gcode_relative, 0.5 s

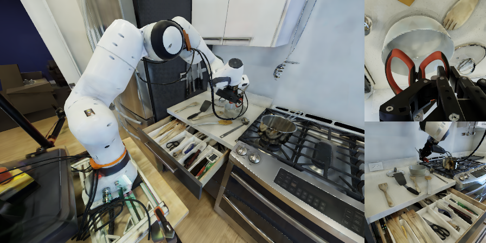R 825 -23 168, 54 22 -81, -15 97 17, 8. Camera 16 -440 567, 52 63 -58, 76 -64 -2

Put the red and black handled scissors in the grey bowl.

G91 G1 X12.7 Y2.9 Z-0.6 A0.0 B0.0 C0.0 S0.0
